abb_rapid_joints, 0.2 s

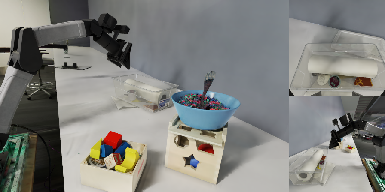R joints 24 119 131 -44 3 2, 514 219 204, 79 29 -54, 35 -94 0, 62. Camera 213 -621 361, 42 85 -32, 90 -43 5
MoveAbsJ [23.7,119.2,130.6,-44.1,2.8,1.9], vmax, fine, tool0;
g_MoveTo 61.8;

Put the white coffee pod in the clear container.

MoveAbsJ [23.7,119.4,130.9,-43.6,2.6,2.1], vmax, fine, tool0;
g_MoveTo 63.3;
